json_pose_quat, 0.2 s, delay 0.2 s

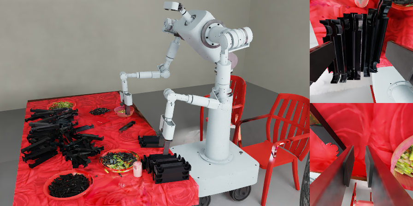R 370 -453 78, -6 3 -100, 16 -99 -4, 18. L 374 327 160, 14 -2 -99, -14 -99 0, 88. Camera 927 1671 964, -33 -88 -34, -94 35 0
{"right": {"position": [0.370, -0.453, 0.078], "rotation": [0.016, -0.996, -0.079, 0.030], "gripper": 0.018}, "left": {"position": [0.374, 0.327, 0.160], "rotation": [0.004, 0.995, -0.069, 0.070], "gripper": 0.088}}

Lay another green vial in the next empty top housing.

{"right": {"position": [0.375, -0.566, 0.077], "rotation": [0.000, -0.991, -0.131, 0.004], "gripper": 0.017}, "left": {"gripper": 0.087}}
